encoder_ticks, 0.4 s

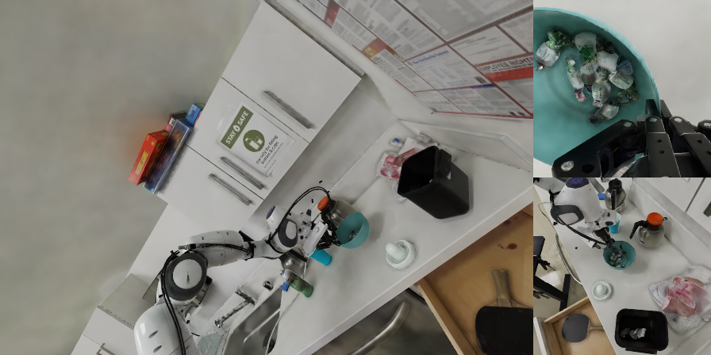R joints 8 28 -3 -110 0 151 -36, 681 61 107, 22 0 -98, -62 77 -14, 4. Camera 108 -664 597, 66 75 -7, 40 -43 -81
2140,2365,2015,795,2053,3761,1644,4

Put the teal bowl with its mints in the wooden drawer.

2126,2302,2009,739,2058,3755,1621,1
